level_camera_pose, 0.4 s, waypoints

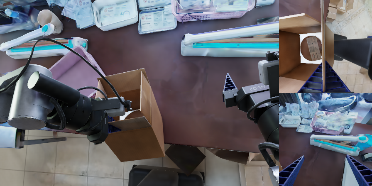R 138 556 132, -15 61 78, 98 -1 20, 103. L -220 614 -8, 38 89 -24, 14 -31 -94, 4. Camera 900, -24 96 15, 97 25 0
R534639283485561578598499520103 L445654248538589476514469406004

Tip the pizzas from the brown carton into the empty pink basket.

L438643261554579470538446425000
